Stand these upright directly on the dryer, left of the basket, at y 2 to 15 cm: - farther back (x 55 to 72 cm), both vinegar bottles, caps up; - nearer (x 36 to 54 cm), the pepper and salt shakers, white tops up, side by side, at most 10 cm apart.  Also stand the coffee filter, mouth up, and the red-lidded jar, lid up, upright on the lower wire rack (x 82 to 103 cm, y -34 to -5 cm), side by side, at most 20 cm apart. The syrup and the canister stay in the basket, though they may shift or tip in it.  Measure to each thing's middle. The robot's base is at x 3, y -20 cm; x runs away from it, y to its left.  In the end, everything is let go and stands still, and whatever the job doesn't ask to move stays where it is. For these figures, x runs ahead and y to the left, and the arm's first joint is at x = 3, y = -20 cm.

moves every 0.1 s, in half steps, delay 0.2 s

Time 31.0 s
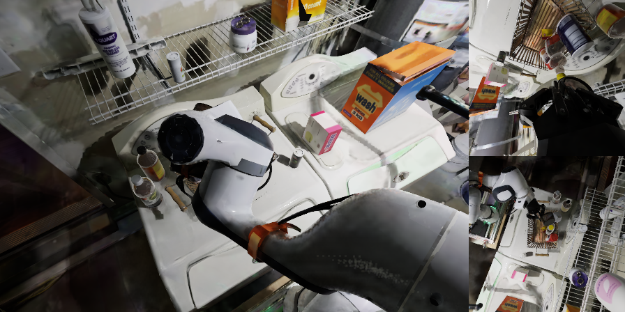C557 R487624361502575566407477530007e567563234

R462390683502560603493
R459396689496558606493
R457398690492558607493
R457416690488556609493
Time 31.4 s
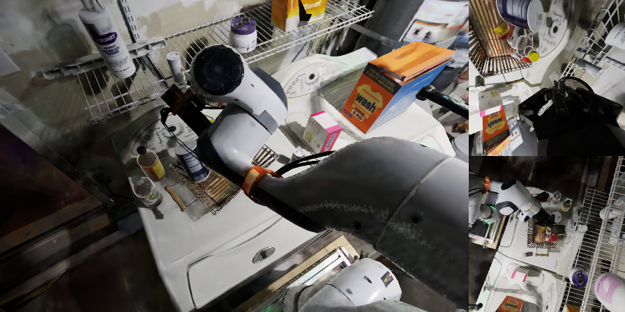C557 R484609384484571569444436553007e561561244

R460428690485556609493
R462462686479554608493
R462488680475552610493
R464510667471548608493
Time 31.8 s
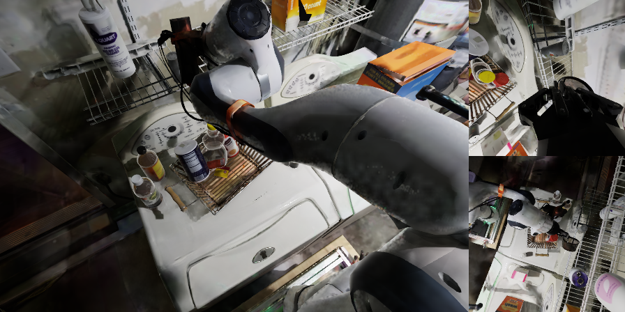C557 R479602409466565568500427569007e552562261

R465520655468546605493
R472514629468540594493
R478504607470536587493
R484498579476528570493
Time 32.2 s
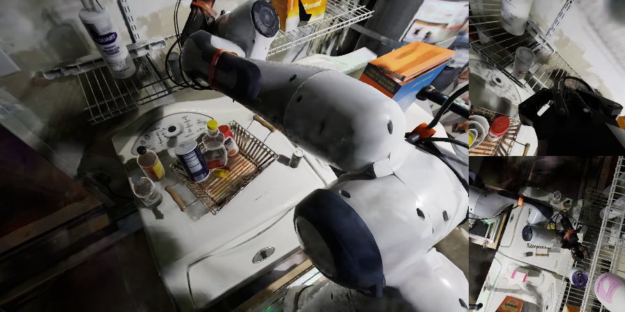C557 R473609429450556566549456575007e544568278

R490498559482520556493
R498500538489512535493
R502502526497508523493
R507492516501506513493
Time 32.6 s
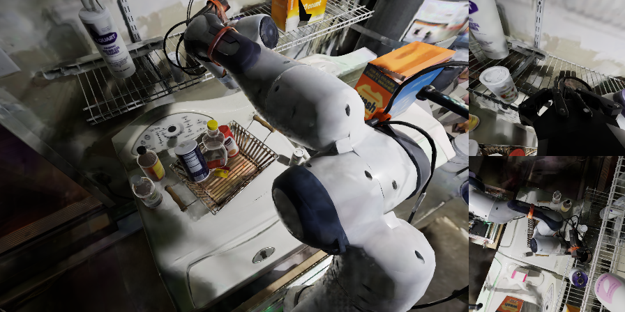C557 R470615438442549565567484572007e540573287

R511488512503504509492
R512488510501504504492
R512488510
R512488510
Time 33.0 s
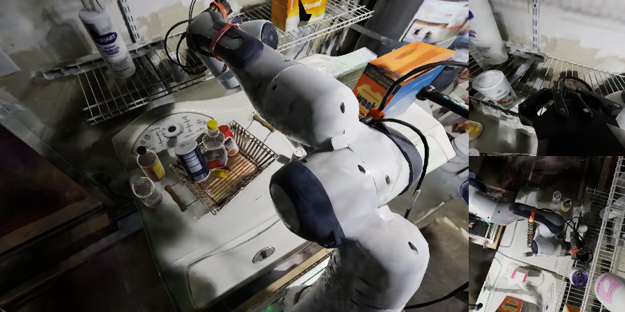C557 R469615438440547565568487572007e540574289

R512488510
R512488510
R511488509
R506488506
R501490501
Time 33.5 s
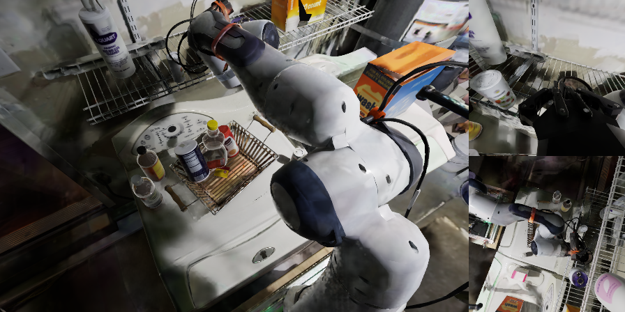C557 R470615439441547566569487571007e540574289

R497492500
R499496499
hold
hold
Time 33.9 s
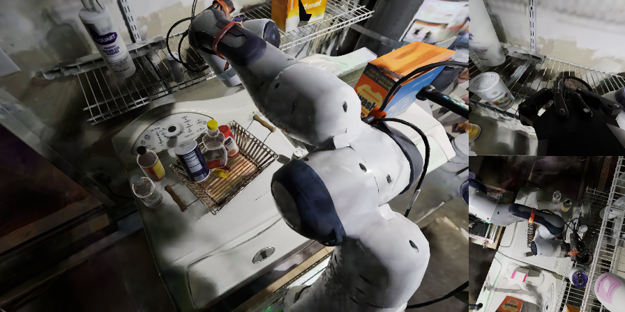C557 R470614440441546566569487571007e540574289

hold
R502504496503500506492
R504508493507500510492
R506516492510498510492
R507526490508498506492
R509524492507498502526
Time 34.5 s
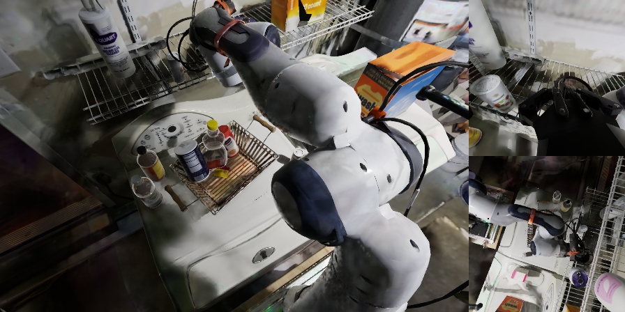C557 R470614440439541568571490570007e540574289

R506518492506498497526
R503514492502498496526
R503512492502498496517
R503498492502498496509
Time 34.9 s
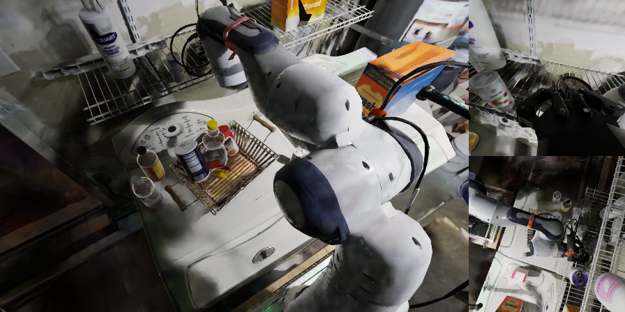C557 R471615440438538569571491570025e541574290

R503484492
R504450490503496494500
R505416487504496490500
R503402475512488478500
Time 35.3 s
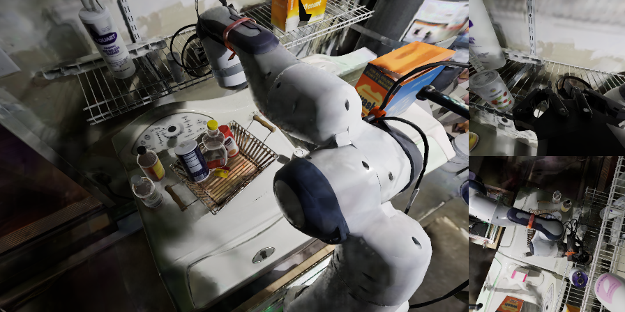C557 R471615440438538569571489570034e541574289

R504406460519482465500
R497432448530470444500
R496456440536460427500
R494484439542450413500
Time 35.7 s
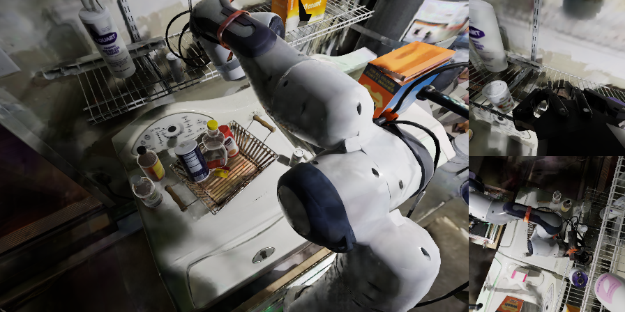C557 R471599438440539569564472572034e542571286

R494502439546444403500
R497512442549438401534
R497518442549436401534
R497520445546432401531
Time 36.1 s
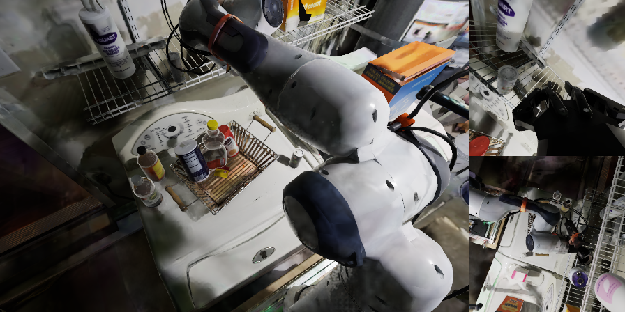C557 R468595432442548566525434571037e543569282

R498520446546430401523
R500518448545426402514
R500514450545422402506
R501510452543418403500
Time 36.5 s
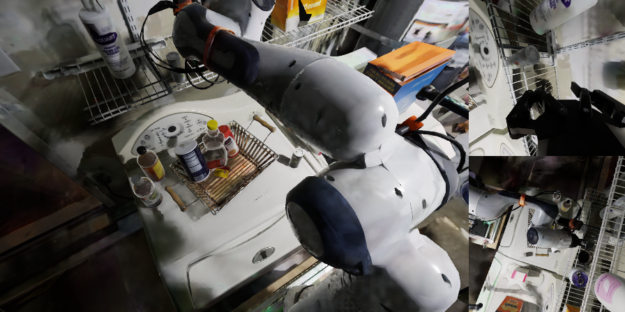C557 R465597426447559561468419550068e543568280

R501506452543416406500
R498506446540414409500
R497504442539412410500
R494504433535410412500
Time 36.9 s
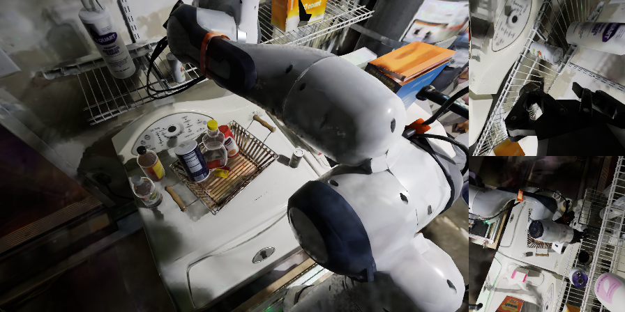C557 R463598420452568555422438509068e543568278

R496502429535408415500
R499500429527418424500
R503500434524426433500
R510500446517444448500
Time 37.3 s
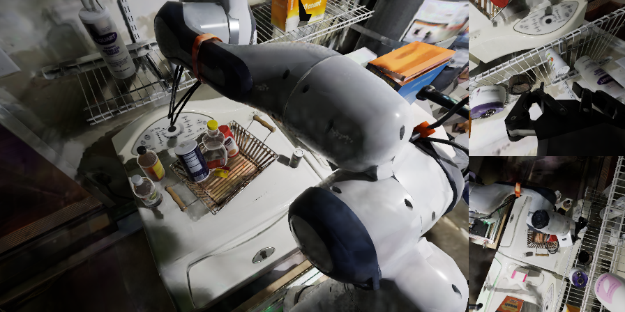C557 R459597411458576549411475462068e543567276

R514502459512460461500
R519504476508476473500
R522506485503486480500
R521508491500492486500
